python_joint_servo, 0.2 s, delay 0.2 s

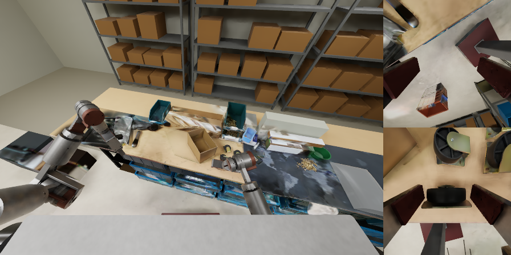R joints 107 -96 -106 -91 -13 88 29, 434 -206 37, 39 -11 -91, -24 -97 1, 67. L joints -116 -71 119 -111 -36 121 2, 465 409 199, -1 -4 -100, -69 -72 4, 84. Torso joints 364. Base. Camera 63 0 830, 67 -1 -74, 0 -100 1
right.servo_j([1.862, -1.674, -1.855, -1.590, -0.233, 1.538, 0.499])
right.gripper.move(0.067)
left.servo_j([-2.030, -1.237, 2.074, -1.935, -0.636, 2.111, 0.043])
left.gripper.move(0.084)
torso.move(0.364)
base.move(0.000, 0.000, 0.000)

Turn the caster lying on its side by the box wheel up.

right.servo_j([2.040, -1.686, -1.749, -1.420, -0.089, 1.784, 0.425])
